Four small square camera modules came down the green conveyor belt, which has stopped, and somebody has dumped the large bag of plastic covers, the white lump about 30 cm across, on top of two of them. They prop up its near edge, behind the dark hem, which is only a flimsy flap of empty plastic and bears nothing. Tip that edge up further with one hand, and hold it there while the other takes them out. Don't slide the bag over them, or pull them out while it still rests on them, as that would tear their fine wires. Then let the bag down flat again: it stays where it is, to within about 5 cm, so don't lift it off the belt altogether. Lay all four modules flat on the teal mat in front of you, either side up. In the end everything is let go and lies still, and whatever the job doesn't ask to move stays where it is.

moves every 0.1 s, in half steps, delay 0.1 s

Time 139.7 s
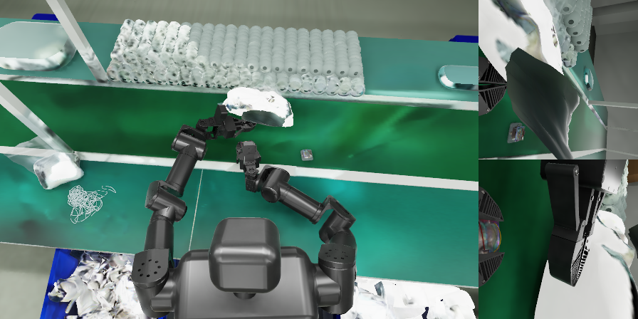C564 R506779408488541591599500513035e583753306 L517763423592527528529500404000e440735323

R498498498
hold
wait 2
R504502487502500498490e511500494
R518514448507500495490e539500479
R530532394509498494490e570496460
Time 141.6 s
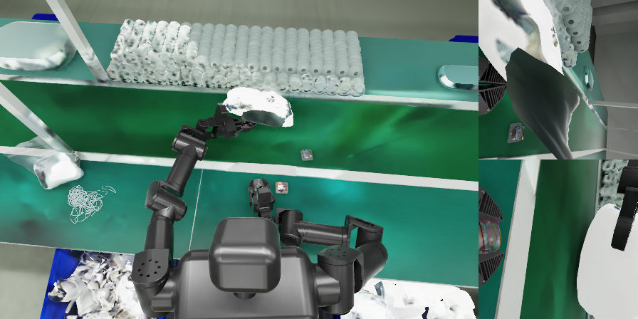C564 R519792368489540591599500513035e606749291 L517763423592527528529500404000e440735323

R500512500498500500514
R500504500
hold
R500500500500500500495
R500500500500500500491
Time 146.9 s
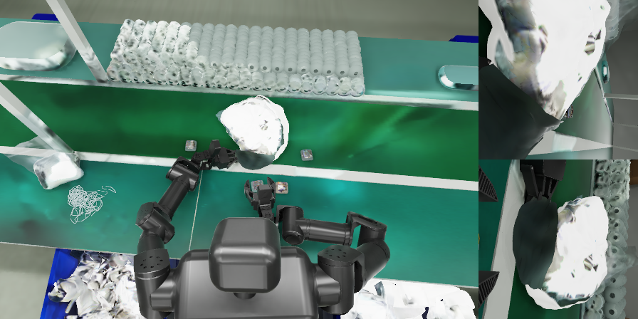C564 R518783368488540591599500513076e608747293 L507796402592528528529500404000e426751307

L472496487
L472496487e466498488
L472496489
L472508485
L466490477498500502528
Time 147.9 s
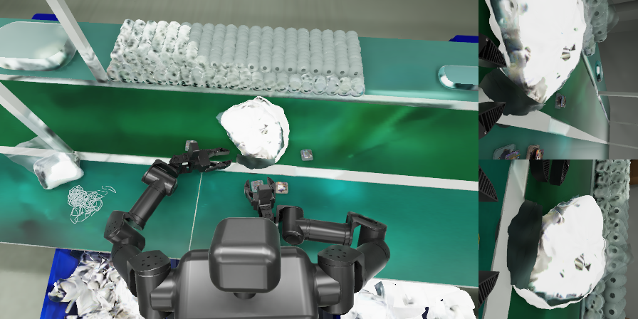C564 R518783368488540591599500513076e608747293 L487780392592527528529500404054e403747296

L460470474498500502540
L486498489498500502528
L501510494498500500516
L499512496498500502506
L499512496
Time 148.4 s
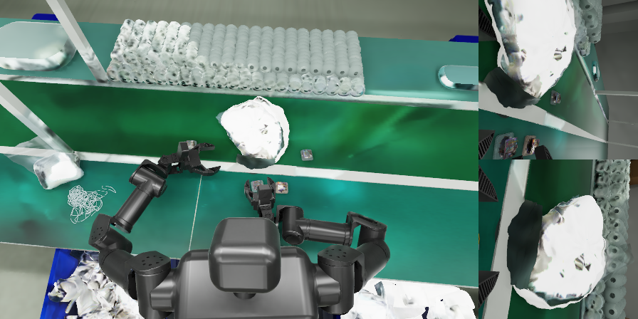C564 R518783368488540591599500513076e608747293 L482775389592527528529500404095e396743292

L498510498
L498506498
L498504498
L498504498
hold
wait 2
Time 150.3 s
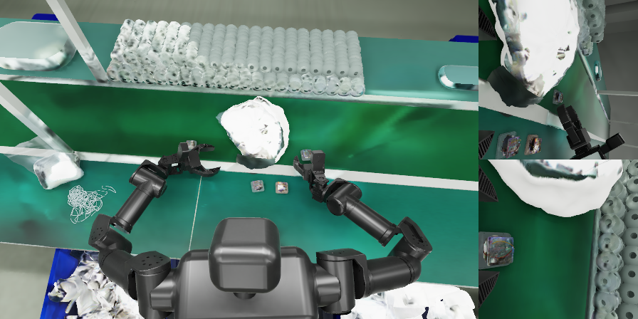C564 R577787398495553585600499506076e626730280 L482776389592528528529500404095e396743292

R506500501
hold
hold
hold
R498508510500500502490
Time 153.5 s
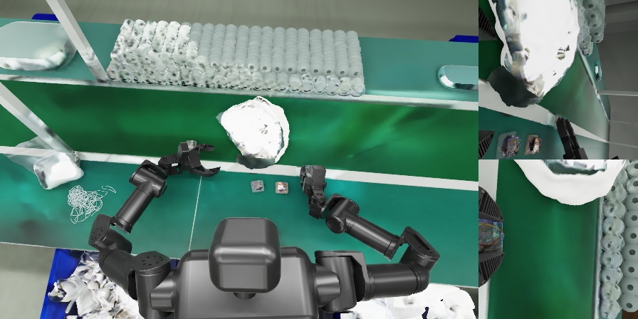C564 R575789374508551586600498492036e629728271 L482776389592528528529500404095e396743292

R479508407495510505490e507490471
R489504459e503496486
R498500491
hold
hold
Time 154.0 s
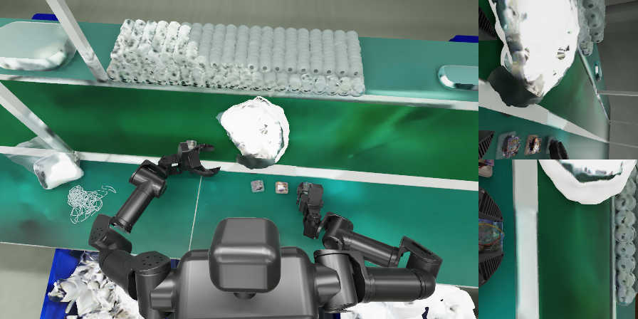C564 R572791363511553584599500487035e630727265 L482776389592528528529500404095e396743292

hold
R500510500
R500522500
R500522498
R500512498500500500514
hold
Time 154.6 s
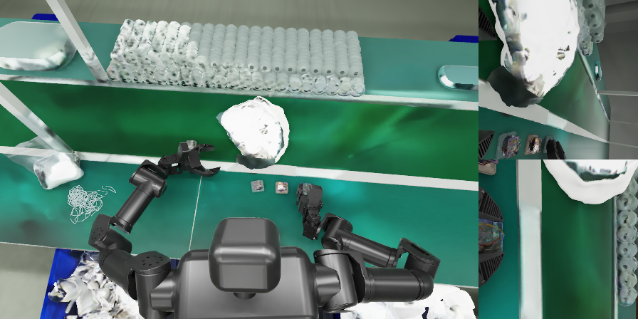C564 R572793363511553584599500488039e629729265 L482776389592528528529500404095e396743292

hold
R500502500498500500495
R500502500498500500491
R500502500500500500492
hold
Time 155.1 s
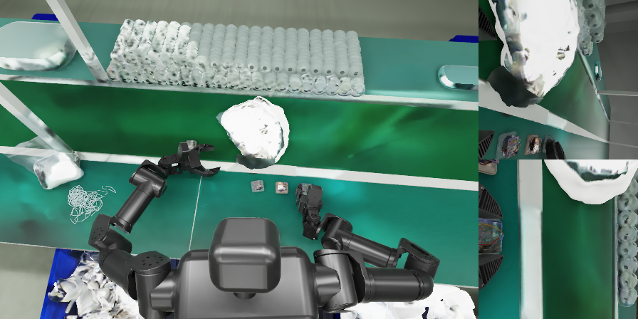C564 R572793363511553584599500488039e629729265 L482776389592528528529500404095e396743292

hold
hold
hold
R500496500500500500517
R500492500500500500517
R500454500500500500540
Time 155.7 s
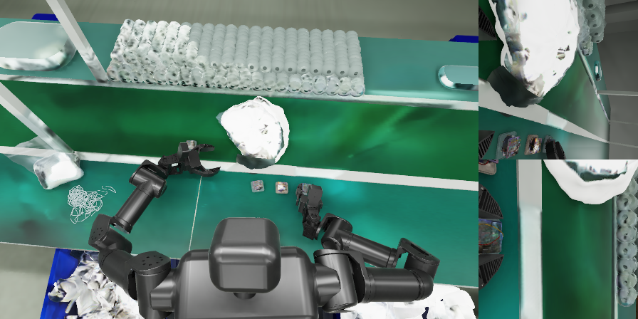C564 R572792362511554584599500487053e631725266 L482776389592528528529500404095e396743292

R500418502500500500540
R496398491504498501536
R493402474502498500521
R491418462500498500509
R491424462
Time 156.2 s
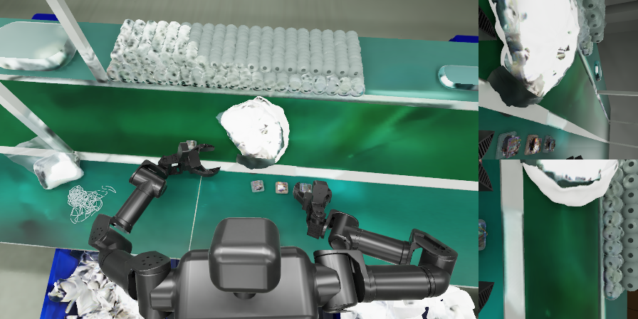C564 R572771357511553584599500488095e634711268 L482776389592528528529500404095e396743292

R495460475
R495486493
hold
hold
hold
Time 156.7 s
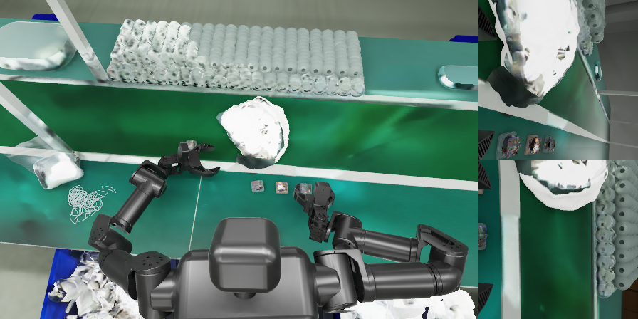C564 R571767355510553584599500488095e635703269 L482776389592528528530500404095e396744292

hold
L501500506500498498500e502502500
L505498519500490498500e506506499
L506496536498480498500e511512498
L507490548496474497500e516518499
L503490560494466497500e521524498
L494490566494460497500e523528494
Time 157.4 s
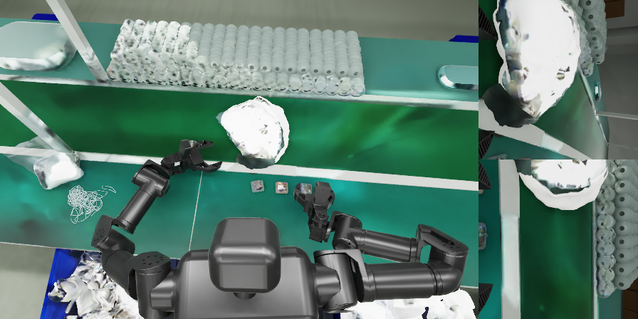C564 R571767355510553584599500488095e635704269 L481776401583528549552496414095e400747291

L482496564492454499500e526530493
L468500563492450501500e526530491
L455506555490450500500e528532489
L439512544487450504500e531532485
L425518531487448506500e530532483
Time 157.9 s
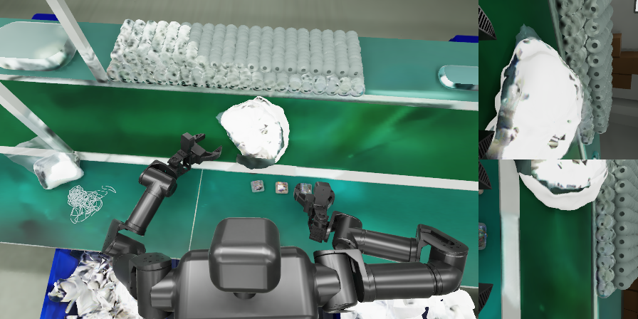C564 R571767355510553584599500488095e635704269 L471779415556536575582492443095e405754289

L418518517488450508500e530530481
L416526503486454510500e528528481
L416526493486458510500e526526482
L423522486488464510500e523522484
L434518482490472508500e519518485
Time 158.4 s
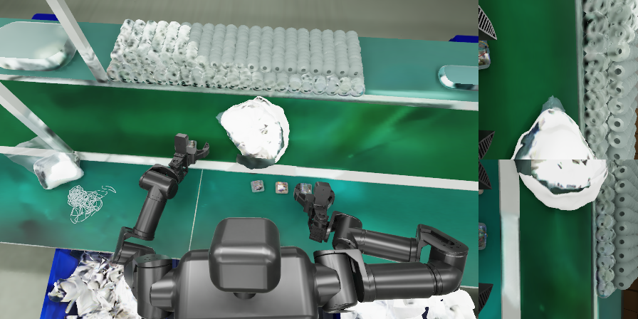C564 R571767355510553584599500488095e635704269 L448785415517550585598498481095e412760285

L450512485493480505500e514512488
L469508490495486503500e509508494
L491502496498494502500e504504499
hold
hold
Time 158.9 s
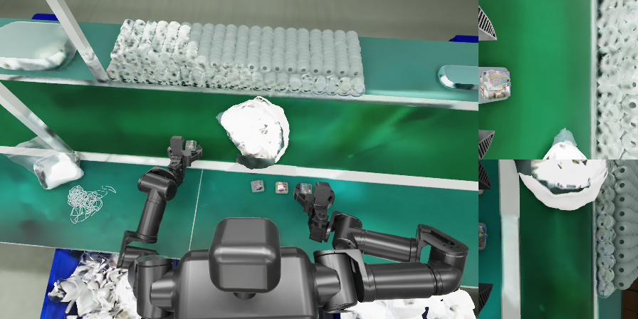C564 R571767355510553584599500488095e635704269 L441788413507553584600501491095e414762283

hold
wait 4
L501508508500498498471
L501516516500498498471
L502524521500496500475
L504526521500496502487
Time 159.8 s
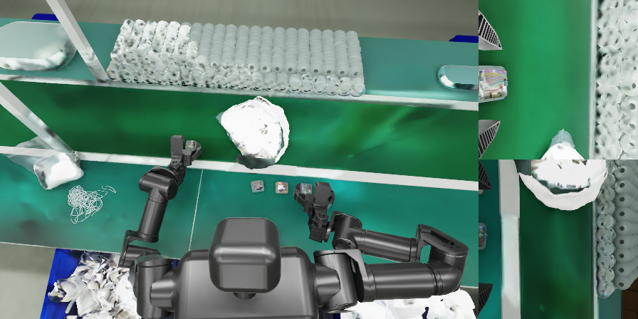C564 R571767355510553584599500488095e635704269 L441789416506553585600500493068e416762285

L504526521
L502524521498496500500
L501520516
L502512509500498500460
L500506502500500500460
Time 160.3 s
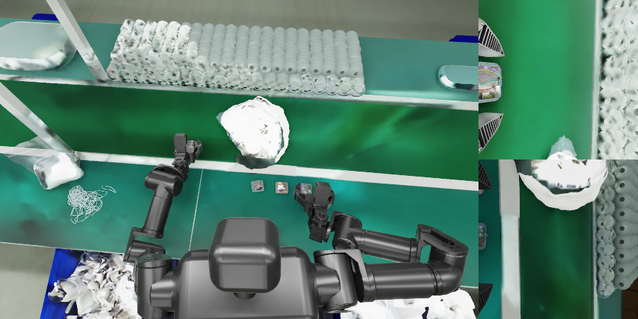C564 R571767355510553584599500488095e635704269 L442794420504553585600500496059e419762288

L502504498500500500460
L500504498500500502460
L500504500500500502466
L500504498500500500466
L500504498498500500466
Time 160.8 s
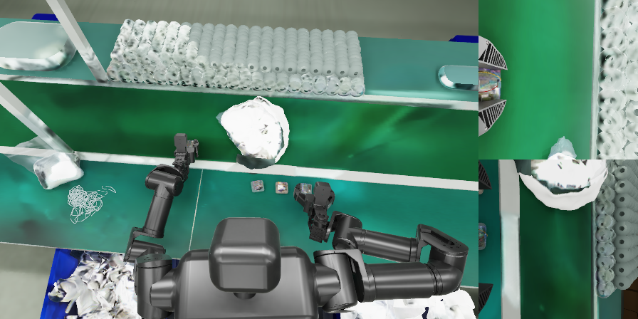C564 R571767355510553584599500488095e635704269 L442793420504553585600500496035e419763287

L498464469
L497426440
L493436460
L494472491
hold
hold
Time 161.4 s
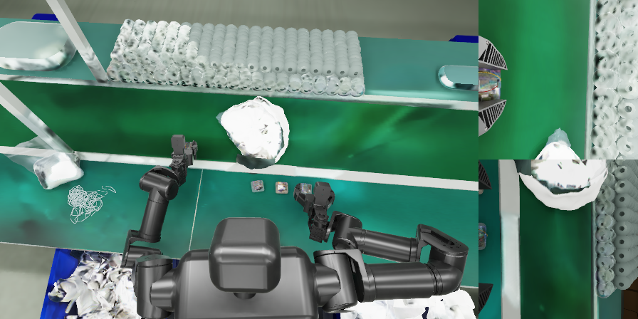C564 R571767355510553584599500488095e635704269 L442785413504553584600500496035e415763282

hold
L506500489504506503490e488500486
L529504454505520505490e461498456
L568514405505538505490e431488424
L610526357503554505490e414474405
L634534323498560502490e414462405
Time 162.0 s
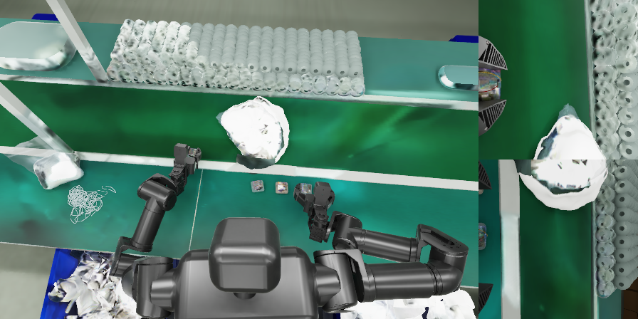C564 R571767355510553584599500488095e635704269 L458787392527550582594503467035e405760272

L631534319490556498490e429458422
L591522368491538496490e454468451
L539508442496516497490e481484480
L509502485
hold
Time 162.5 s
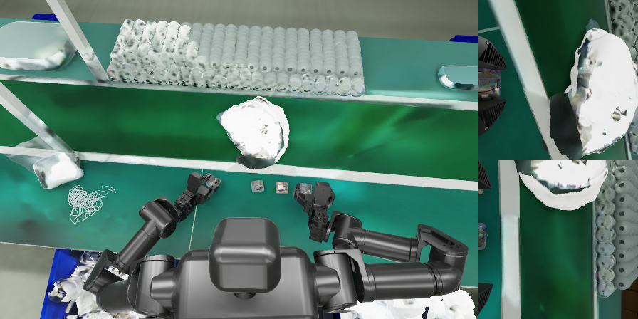C564 R571767355510553584599500488095e635704269 L472790371545553572585500448035e395755261

hold
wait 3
L502510500
L500522500
L498524498
L500514498498500500514
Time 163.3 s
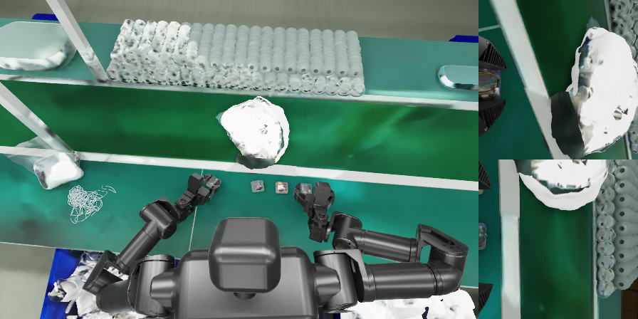C564 R571767355510553584599500488095e635704269 L473793371545553572585500447035e395755260

hold
hold
L500500502500500500495
L500500502500500500491
L500500502500500500492
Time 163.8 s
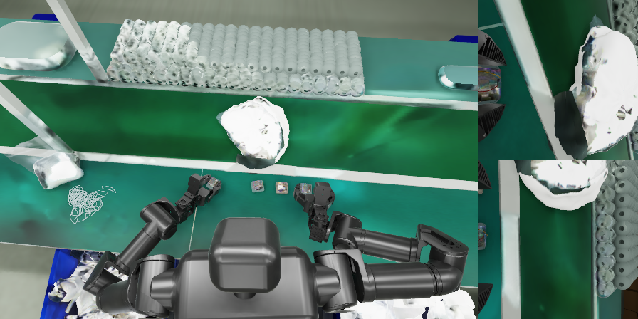C564 R571767355510553584599500488095e635704269 L473793371545553572585500447041e395755260

hold
hold
hold
hold
L500496500500500500517
L500492500500500500517
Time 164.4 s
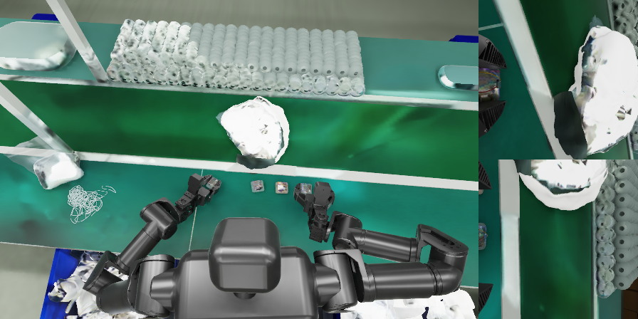C564 R571767355510553584599500488095e635704269 L473793371545553572585500447045e394754260

L500456500500500500540
L498418502502500500540
L481396482504500501536
L466400455504498501520
L456414439504498503509
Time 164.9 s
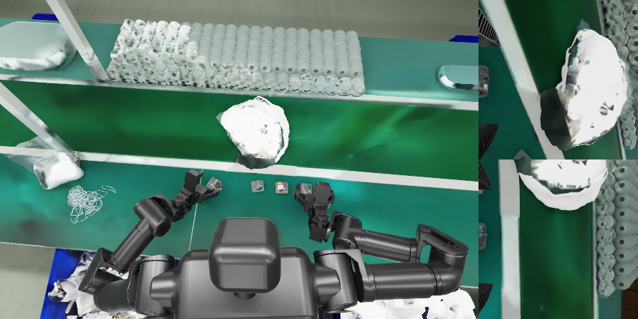C564 R571767355510553584599500488095e635704269 L470776366545553572585499447092e391751260

L455428433
L471460460
L488488488
hold
hold
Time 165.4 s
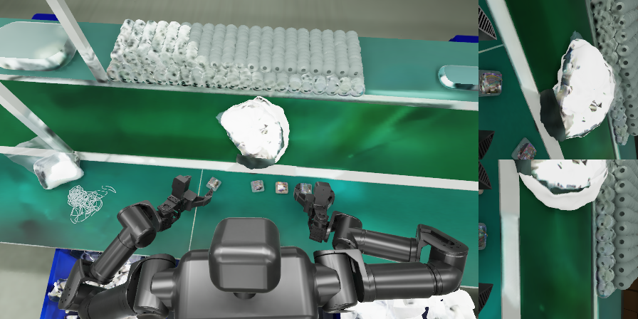C564 R571767355510553584599500488095e635704269 L464767358544553572585500447095e385743252

hold
hold
hold
hold
hold
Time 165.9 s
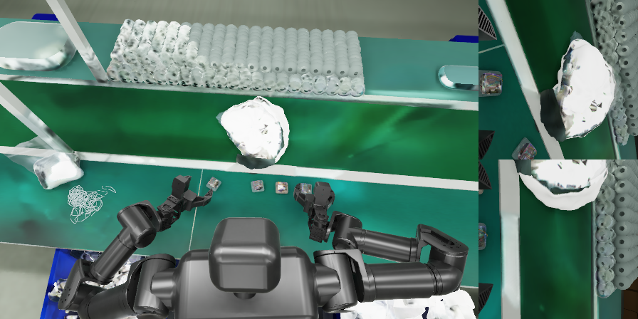C564 R571767355510553584599500488095e635704269 L464767358544553572585500447095e385743252

hold
hold
hold
hold
hold
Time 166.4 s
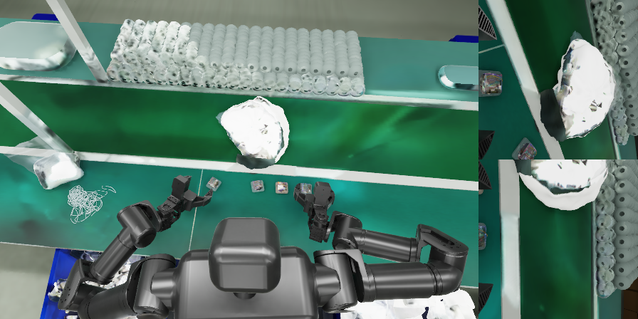C564 R571767355510553584599500488095e635704269 L464767358544553572585500447095e385743252

done
